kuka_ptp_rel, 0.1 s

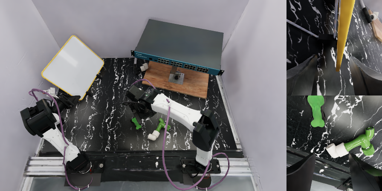R joints 53 107 94 -65 5 22, 225 -6 132, 20 11 -97, 51 -86 1, 58. L joints 39 119 41 62 62 -29, 395 427 48, 91 -39 -13, -20 -70 69, 54. Camera -119 4 953, 50 0 -86, 0 -100 1

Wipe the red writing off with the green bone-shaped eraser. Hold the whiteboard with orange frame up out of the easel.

R: GRIP(58.2)
L: PTP_REL {A1 0.63, A2 -5.27, A3 -1.25, A4 -7.38, A5 -2.54, A6 3.20}
L: GRIP(68.1)
